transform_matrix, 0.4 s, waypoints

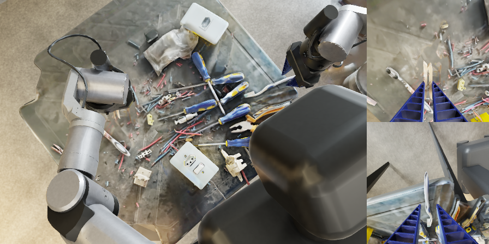R 259 -291 42, 4 17 -98, -97 23 0, 30. L 450 154 66, 11 -4 -99, -38 -92 0, 14. Camera 119 148 1276, 16 -10 -98, -55 -84 0
right matrix: -0.226 -0.973 0.039 0.259 -0.958 0.229 0.175 -0.291 -0.179 0.002 -0.984 0.042; gripper: 0.030
left matrix: 0.917 -0.385 0.107 0.450 -0.382 -0.923 -0.045 0.154 0.116 0.000 -0.993 0.066; gripper: 0.014

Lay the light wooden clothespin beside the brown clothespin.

right matrix: -0.227 -0.973 0.037 0.259 -0.957 0.230 0.175 -0.291 -0.178 0.004 -0.984 0.042
left matrix: 0.942 -0.024 0.334 0.488 -0.038 -0.999 0.036 0.297 0.333 -0.047 -0.942 0.063; gripper: 0.010
